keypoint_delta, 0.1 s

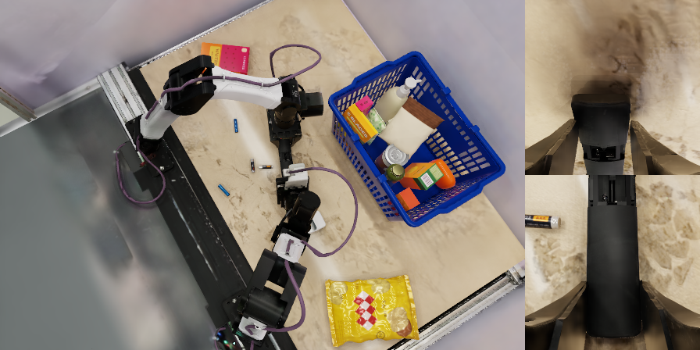R 74 1165 270, -10 48 87, 99 0 12, 38. L 59 1163 396, -1 100 1, 99 1 12, 37. Camera 1184, -1 97 24, 100 1 0

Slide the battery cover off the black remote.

R500500500538500505462500496 L499478509463500494537500503
